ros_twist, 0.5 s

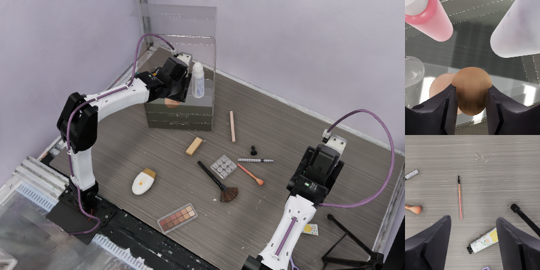R 372 -309 227, 77 -1 -64, -1 -100 1, 51. L 469 222 161, 72 13 -68, 18 -98 1, 28. Camera -231 -288 1215, 47 28 -84, 51 -86 0

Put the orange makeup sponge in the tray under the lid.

right_twist: {linear: {x: 0.000, y: 0.000, z: 0.000}, angular: {x: 0.00, y: 0.00, z: 0.00}}
right_gripper: {position: 0.052}
left_twist: {linear: {x: -0.001, y: 0.001, z: -0.001}, angular: {x: 0.00, y: 0.00, z: -0.01}}
left_gripper: {position: 0.017}
